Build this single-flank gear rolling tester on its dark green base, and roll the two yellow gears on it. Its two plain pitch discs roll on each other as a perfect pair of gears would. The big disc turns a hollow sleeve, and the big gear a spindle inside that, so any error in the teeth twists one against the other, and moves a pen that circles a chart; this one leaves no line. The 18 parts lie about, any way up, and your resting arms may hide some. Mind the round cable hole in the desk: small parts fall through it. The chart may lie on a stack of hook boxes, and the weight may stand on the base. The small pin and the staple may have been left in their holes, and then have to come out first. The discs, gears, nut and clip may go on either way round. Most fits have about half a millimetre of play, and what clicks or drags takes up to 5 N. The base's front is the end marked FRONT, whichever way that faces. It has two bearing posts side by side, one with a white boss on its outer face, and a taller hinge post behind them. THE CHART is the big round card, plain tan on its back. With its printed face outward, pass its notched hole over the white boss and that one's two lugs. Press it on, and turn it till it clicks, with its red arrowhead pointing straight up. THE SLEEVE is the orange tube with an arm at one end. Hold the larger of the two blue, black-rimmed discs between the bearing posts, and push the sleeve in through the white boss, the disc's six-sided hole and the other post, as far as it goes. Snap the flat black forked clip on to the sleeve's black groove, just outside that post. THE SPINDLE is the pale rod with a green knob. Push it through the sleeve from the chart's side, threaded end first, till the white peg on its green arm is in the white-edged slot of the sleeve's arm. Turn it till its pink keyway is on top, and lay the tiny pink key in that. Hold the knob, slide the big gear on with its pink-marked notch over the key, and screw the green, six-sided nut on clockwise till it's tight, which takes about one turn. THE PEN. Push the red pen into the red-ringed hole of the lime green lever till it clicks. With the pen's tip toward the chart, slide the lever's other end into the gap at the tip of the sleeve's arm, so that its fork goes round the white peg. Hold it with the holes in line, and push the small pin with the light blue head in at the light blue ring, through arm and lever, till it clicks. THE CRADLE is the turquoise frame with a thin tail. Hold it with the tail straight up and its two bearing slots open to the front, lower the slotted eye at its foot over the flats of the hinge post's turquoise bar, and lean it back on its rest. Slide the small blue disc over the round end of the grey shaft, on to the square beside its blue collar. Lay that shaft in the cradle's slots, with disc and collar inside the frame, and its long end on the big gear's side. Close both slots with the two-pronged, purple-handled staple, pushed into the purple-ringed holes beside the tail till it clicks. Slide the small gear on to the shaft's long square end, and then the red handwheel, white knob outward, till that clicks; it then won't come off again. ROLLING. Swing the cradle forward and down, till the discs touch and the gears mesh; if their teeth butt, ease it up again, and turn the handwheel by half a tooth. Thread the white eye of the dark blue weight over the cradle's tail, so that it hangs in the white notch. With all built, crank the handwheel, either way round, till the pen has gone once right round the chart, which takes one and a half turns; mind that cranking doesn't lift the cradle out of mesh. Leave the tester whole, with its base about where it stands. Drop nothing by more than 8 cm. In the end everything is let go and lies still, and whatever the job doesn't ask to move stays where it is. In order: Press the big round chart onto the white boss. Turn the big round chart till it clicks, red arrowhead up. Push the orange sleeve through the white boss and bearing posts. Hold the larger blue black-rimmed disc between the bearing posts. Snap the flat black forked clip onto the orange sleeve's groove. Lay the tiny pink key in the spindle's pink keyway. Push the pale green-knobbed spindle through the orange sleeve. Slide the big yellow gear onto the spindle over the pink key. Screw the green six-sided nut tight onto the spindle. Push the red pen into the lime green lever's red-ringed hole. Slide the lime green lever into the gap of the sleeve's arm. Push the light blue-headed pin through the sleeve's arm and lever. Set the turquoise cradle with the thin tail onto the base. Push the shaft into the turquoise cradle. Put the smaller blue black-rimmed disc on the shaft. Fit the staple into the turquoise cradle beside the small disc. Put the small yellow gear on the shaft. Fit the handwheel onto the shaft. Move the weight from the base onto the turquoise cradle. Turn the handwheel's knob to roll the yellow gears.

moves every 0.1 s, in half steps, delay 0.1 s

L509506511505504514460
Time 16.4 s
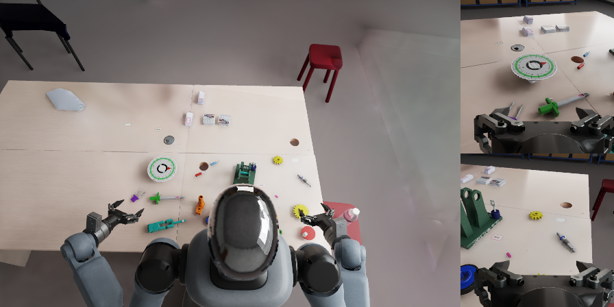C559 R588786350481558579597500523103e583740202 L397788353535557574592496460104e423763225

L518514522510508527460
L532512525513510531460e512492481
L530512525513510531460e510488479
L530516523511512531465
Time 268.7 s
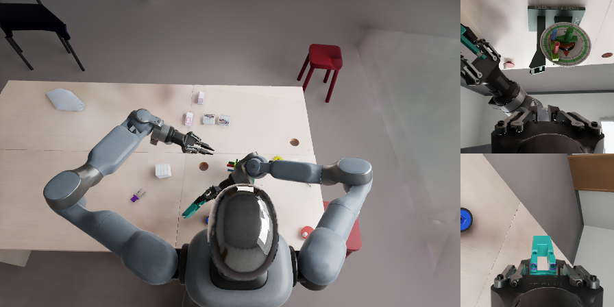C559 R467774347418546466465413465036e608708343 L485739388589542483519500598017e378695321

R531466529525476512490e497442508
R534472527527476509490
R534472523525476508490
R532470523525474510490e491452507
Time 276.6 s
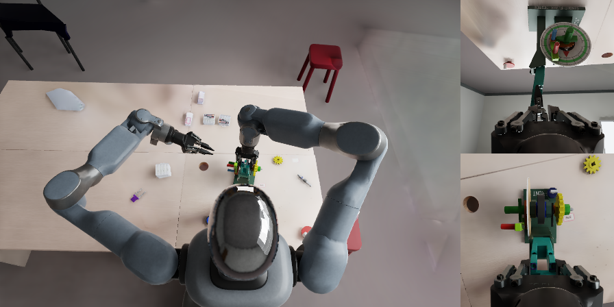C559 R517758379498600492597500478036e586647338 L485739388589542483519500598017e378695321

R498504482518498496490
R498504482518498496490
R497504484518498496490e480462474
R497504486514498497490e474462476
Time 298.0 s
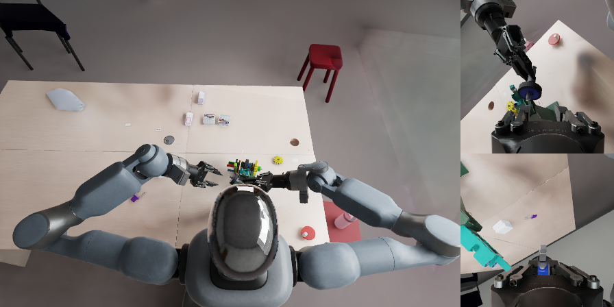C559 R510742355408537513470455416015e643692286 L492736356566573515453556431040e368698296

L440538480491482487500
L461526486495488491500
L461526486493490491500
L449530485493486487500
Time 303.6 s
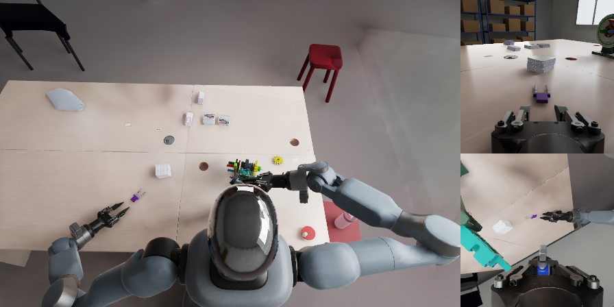C559 R510742355408537513470455416015e643692286 L377814361562528573577498436040e379739253

L496498502
hold
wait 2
L511504513
L520506522502500500500
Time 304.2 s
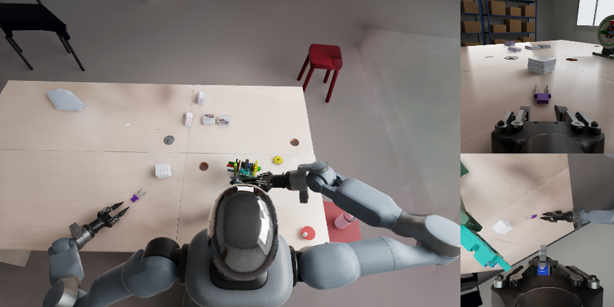C559 R510742355408537513470455416015e643692286 L377814361562528574577499436040e380740253

L526504523
L522506518
L517504516
L515504511502500500500e512518499
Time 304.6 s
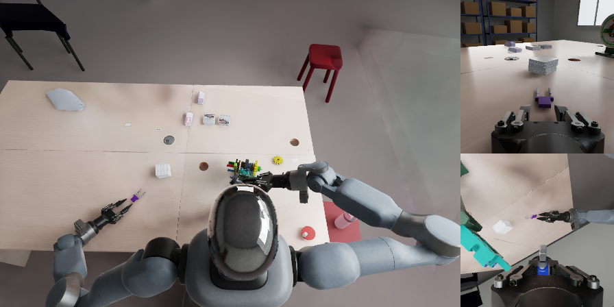C559 R510742355408537513470455416015e643692286 L380815366561527574577500436040e380742254

L513504507e512518497
L509502509
L507500511
L509502511
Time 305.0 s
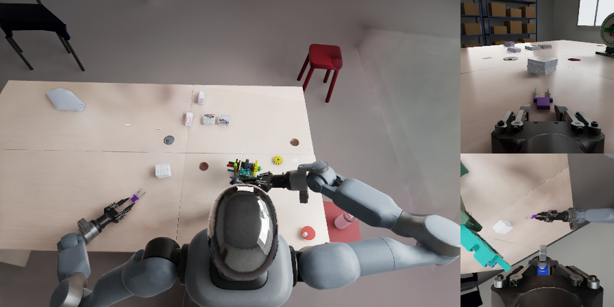C559 R510742355408537513470455416015e643692286 L382816367561527574577500436040e382744253

L511504507
L510502505500502500461
L506502503500500500461
L504502500500500500472
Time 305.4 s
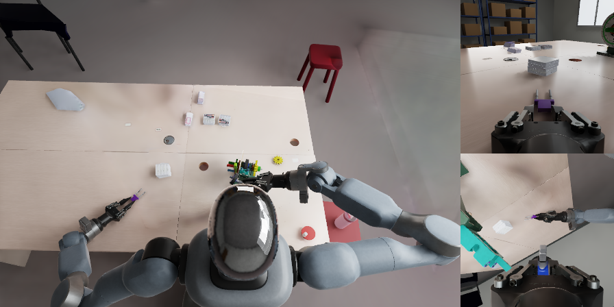C559 R510742355408537513470455416015e643692286 L383816369561527574577501436025e382745254

L504500498500502498480
L502500498500500498480
L500502500500500500480
hold
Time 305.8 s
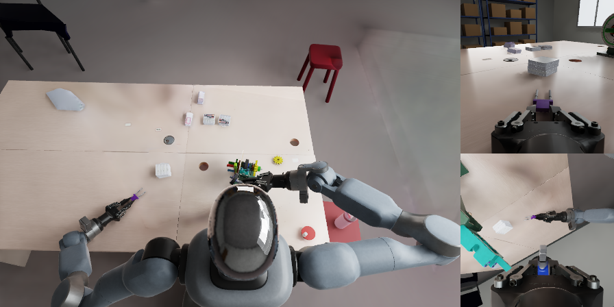C559 R510742355408537513470455416015e643692286 L383816369561526575577500436022e382745254

hold
hold
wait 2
R525510486496492498490 L502476500
R551520473491482493490 L504450500
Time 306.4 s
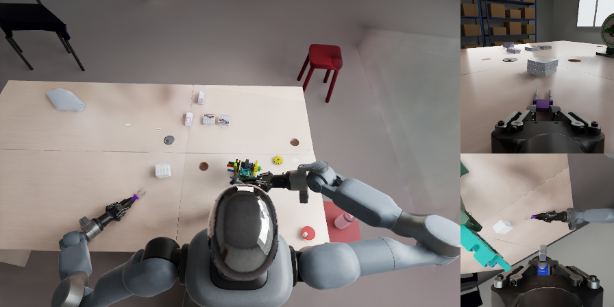C559 R510742354408538511472455415015e643692286 L383816369562527574577500436022e382744254

R554522485491486493490 L506446505
R551512513493492493490 L523446514505506509490
R554508527493494491490 L538444520509508515490
R559506540493496491490 L546436524510510517490e498478476
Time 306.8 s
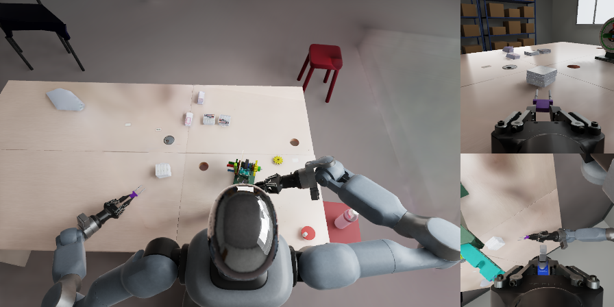C559 R519745351409541500478451416015e644693284 L384808370561528574577502436022e379738250

R554502549493496493490 L550442521510512521490e503482472
R549500561493496493490 L548446521512508523490
R541498558493498493490 L547452516510508521490
R534498563492498495490 L545458512510508521490
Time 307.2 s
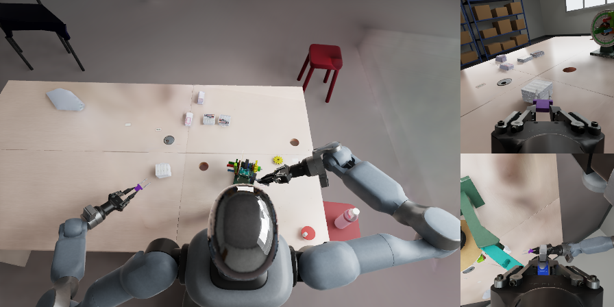C559 R530746360412546492479446418015e642690292 L393796374561533572570521432022e379733244

R528500569490498497490 L541460510510506525490
R524502567490498497490 L537464507510504523490
R504512563488494495490 L540466506510504523490
R486520565487490493490 L538470504512504525490
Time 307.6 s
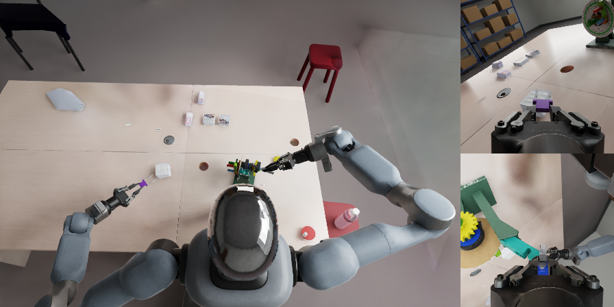C559 R534746373413548487480442421015e638687305 L400790376556539573563537431022e379729240

R483520557489490493490 L534468505510504521490
R472526542495490489490 L532472503510504521490
R457536528497488486490 L532474503512504523490
R452532518497486488490 L532476501510502521490
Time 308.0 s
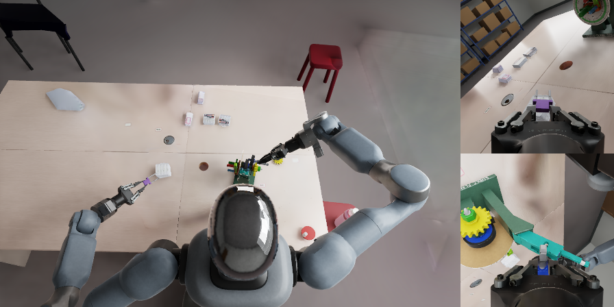C559 R529750382418552477483438423015e628684322 L406786377551544574553552433022e381728235

R477518510497494492490 L532472501514502525490
R497506506e485478513 L536470499517504532490
R504502502e489474505 L542468498517504532490e513486473
L542468498519504532490e510482475
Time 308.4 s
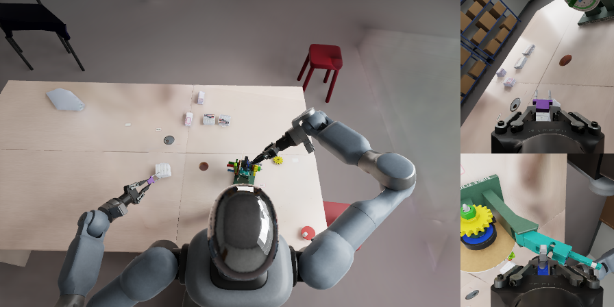C559 R524754384422555472483438424015e622682329 L411782377542546578539568439022e385728229

L541472496519504532490
L539474496519504532490
L539474496519506532490
Re489478505 L539476494519506530490
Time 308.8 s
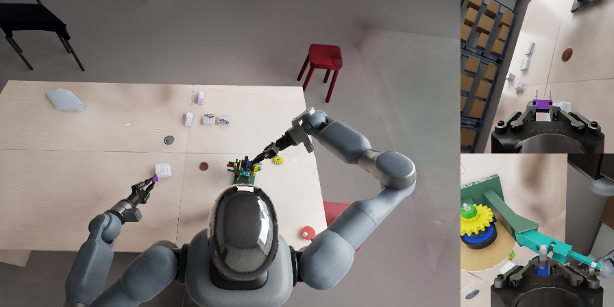C559 R524753384422556472483438423015e621680330 L417777377532545584518584449022e387726224

Re487474507 L537476493521506528490
L539478494521506528490e505484486
L535480495521506530490e499480490
L537480493521508530490
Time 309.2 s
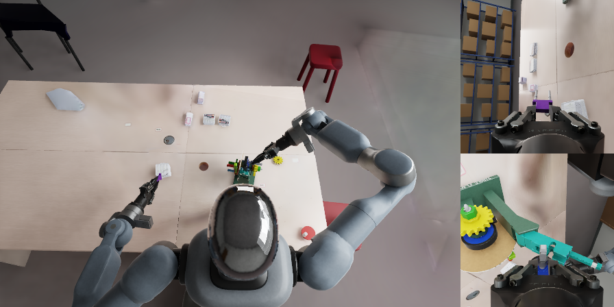C559 R524754384422556472483438423015e620677330 L423773376525538589496593462022e390725221

L535480493521508528490
Re487478505 L533482493522510526490
Re487478505 L531482493524510526490
L529482495523510528490
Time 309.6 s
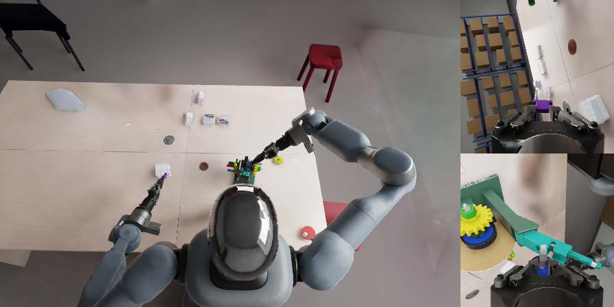C559 R524753384422555472483438424015e619676331 L429769375524528593472594479022e390723220

L531482495522510526490e485486509
L529482495522512526490e481484514
L531484495522514526490
L526486496524512526490
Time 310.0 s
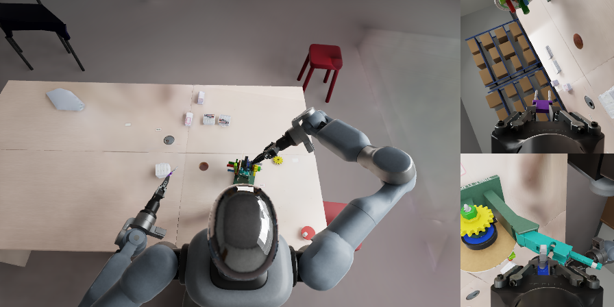C559 R524754384422556472483438424015e619675331 L435765374527516595452588498022e388721221

Re489484505 L524486496524514524490
Re489482505 L524484496522516524490
L522484498522514526490e478490524
L524484498524516526490e475492528
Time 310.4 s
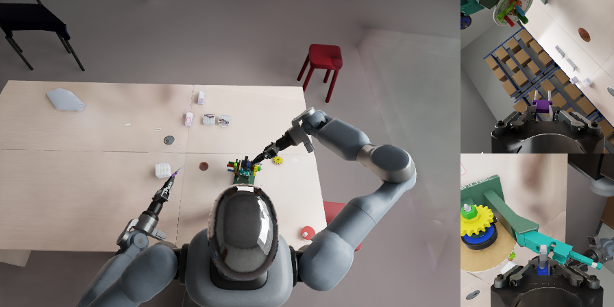C559 R524753384422556472483438423015e618673331 L440762373534507594439578516022e387721223

L526486496524518524490
L522486498522516524490
L524484500522518524490
L524480500524520524490
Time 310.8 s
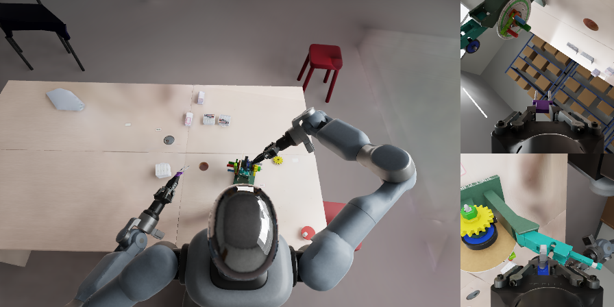C559 R524754384422556472483438424015e618673331 L447758372547498588428558539022e382720228

L518484502520518522490
Re492490503 L516486501516514518490
Re492488503 L514486501515512513490
L506492503509506507490
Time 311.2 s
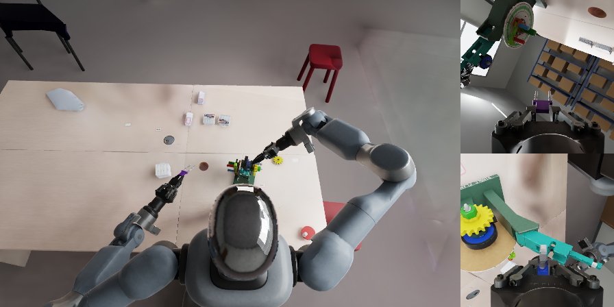C559 R524754384422556472483438423015e617672332 L452755371558494581427541555022e379720233

L504494502507504507490
L508492499507508509490
L510490501507510509490
L508490503509508509490
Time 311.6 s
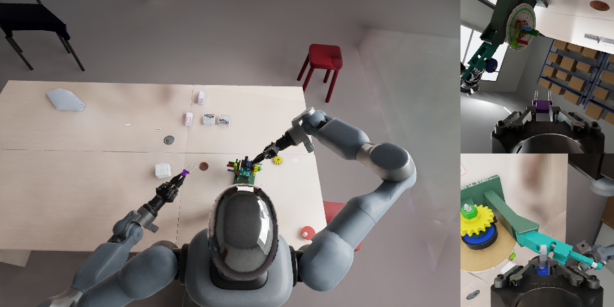C559 R524754384422556472483438423016e617671332 L453754371563493578428534561022e378720236

L508492501509508509490
L506494501505506507490
L502494502e504510496
L500496502e507510493
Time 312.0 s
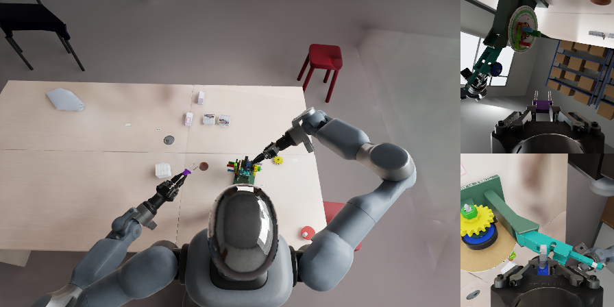C559 R524754384422556472483438423016e617671332 L455753371567493574430527566022e377720238

L498494502
hold
hold
L512492499511510511490
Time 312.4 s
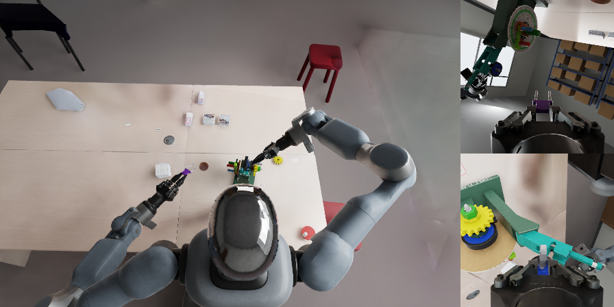C559 R524754384422556472483438423016e617671332 L455753372567493574430527566022e377721238

L524484498518520520490
L524480502522522522490
L522480504522522522490
L522482504520522524490
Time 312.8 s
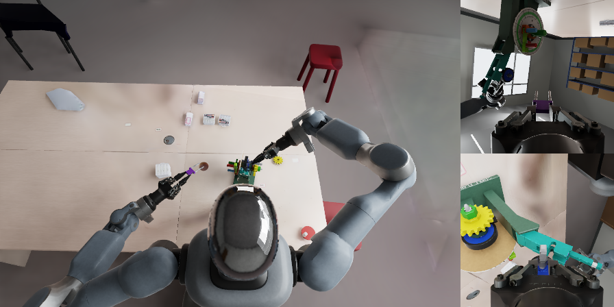C559 R524754384422556472483438423016e617671332 L460750371577494563437509577022e374720244

L524482504520522524490
L524480502520524522490
L524480502520524522490
L524482504520524524490
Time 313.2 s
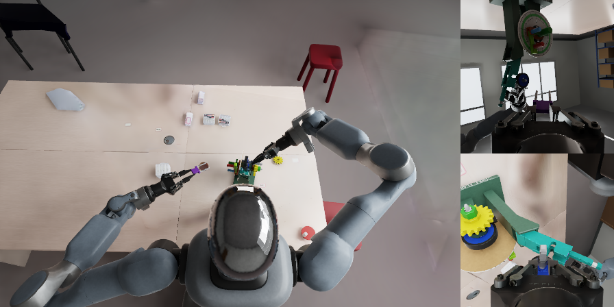C559 R524754384422556472483438423016e617671332 L465746371588500548452488587022e370716254

L524482504518526524490
L524480504518526522490e484464565
L524482504520524522490e488454565
L524484504518524524490
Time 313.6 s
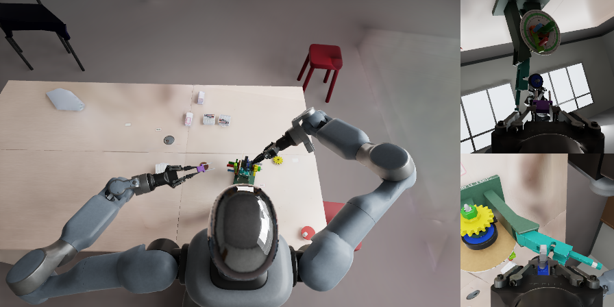C559 R524754384422556472483438423016e616671332 L471742371595510531473469591022e366707268

L524484502518526524490
Re494492503 L524482504518526524490
Re494492503 L524486504518524524490
L526482504518526524490
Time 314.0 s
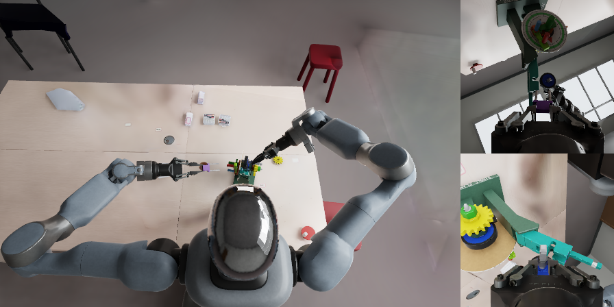C559 R524753384422556472483438423016e616670332 L477740371596523515497455589022e366693283

L526484502516526524490
L526482506518526524490e517458556
L524484504518526524490e517470550
L526486504516524522490
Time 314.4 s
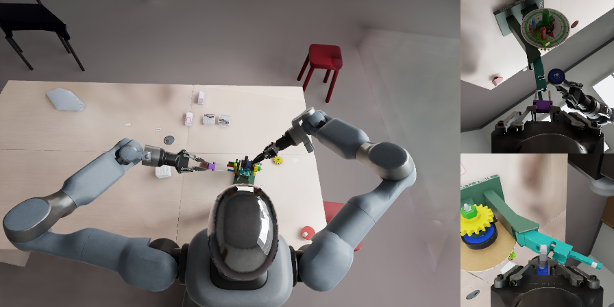C559 R524753384422556472483438423016e616670332 L482736371592539500523445581022e369681296

L526488504516524524490
L526486502518524524490
L526484504520524524490e526472545
L526486502518524524490e526480547
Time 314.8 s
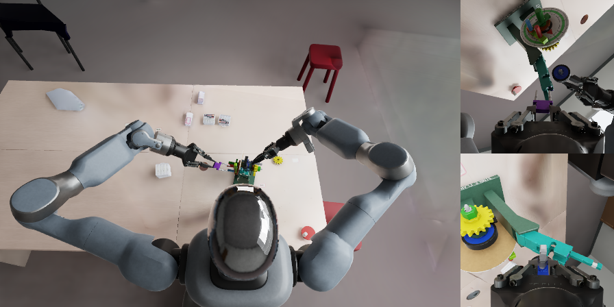C559 R524754384422556472483438423016e616670332 L488734371583555490547443567022e375671306

L528486503516524524490
L528488503518524524490
L528488505520524524490e536474544
L526488502518524524490e536482544
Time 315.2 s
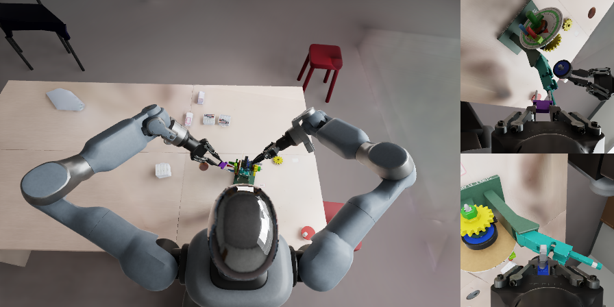C559 R524754384422556472483438423016e616670332 L493732371569571484568446550021e383664316

L530488501518524524490
L528492501520522524490
L528490499520522524490
L528492497520522524490e545476534
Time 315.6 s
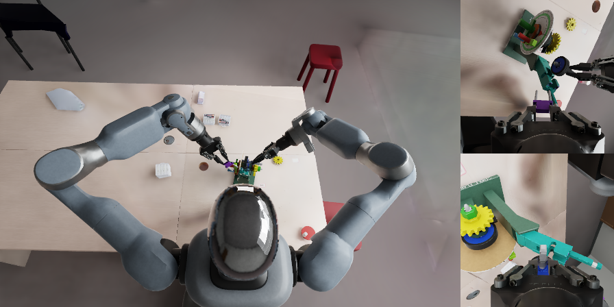C559 R524754384422556472483438423016e616670332 L499731371552584484584454529021e392658324

L528494499520522524490e547480534
L531496495520522524490
L529500495522520524490
L531498493522520524490
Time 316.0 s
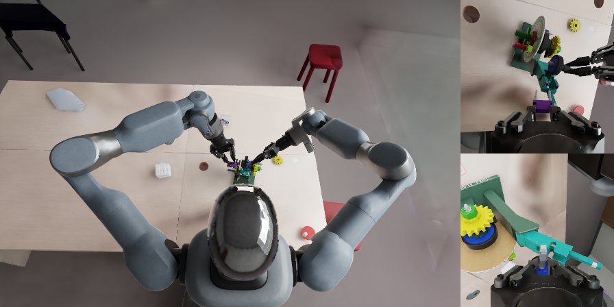C559 R524754384422556472483438423016e616670332 L503731370535593489593466512021e401652330

L527502488522522524490
L527502488520520522490
L521504490518516518490
L517504492515512515490
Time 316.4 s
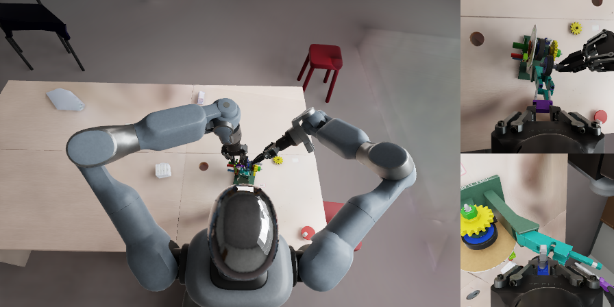C559 R524754384422556472483438423016e616670332 L510731369516599502598484492021e415643332

L509502493507506509490
L508500497507506507490
L508500499507506507490e528470484
L511502493507508509490e534466481
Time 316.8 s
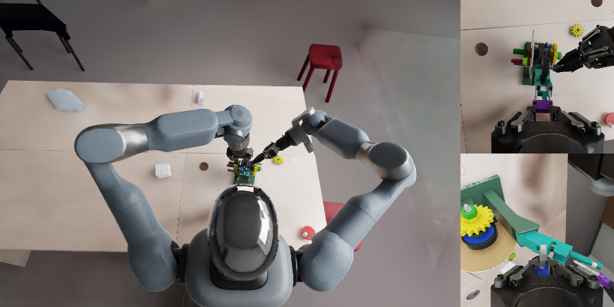C559 R524754384422556472483438423016e616670332 L512731368510599508599491485021e421639332

L506502497509506509490
L506504497509506507490
L507504495507506507490
L505500494504504504490
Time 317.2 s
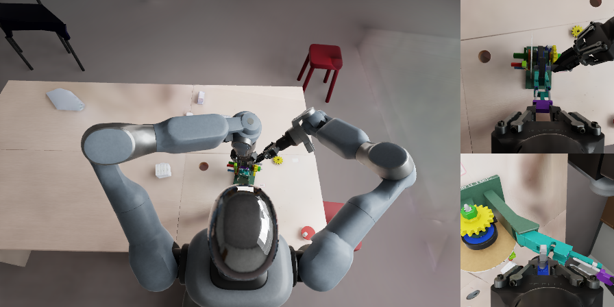C559 R524754384422556472483438423016e616670332 L514732367505599513598497481021e427635330

Le509490493
Le503492492
hold
hold
